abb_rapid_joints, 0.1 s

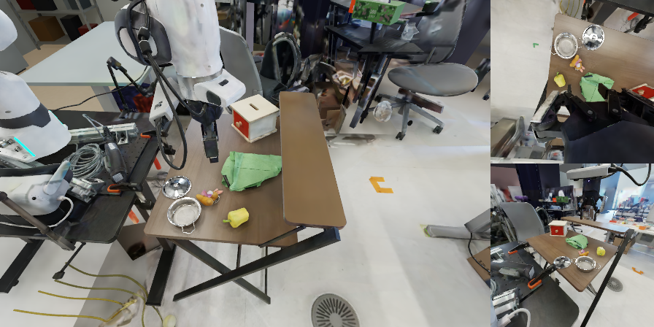R joints -1 22 -8 -114 5 137 -28, 606 -89 216, 1 1 -100, -27 96 0, 67. Camera 734 -503 613, -7 69 -72, 99 11 0
MoveAbsJ [-0.7,21.6,-8.4,-114.0,4.5,136.7,-27.5], vmax, fine, tool0;
g_MoveTo 66.5;

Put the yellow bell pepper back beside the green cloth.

MoveAbsJ [-0.2,21.7,-8.8,-113.5,3.8,135.5,-26.1], vmax, fine, tool0;
g_MoveTo 66.7;
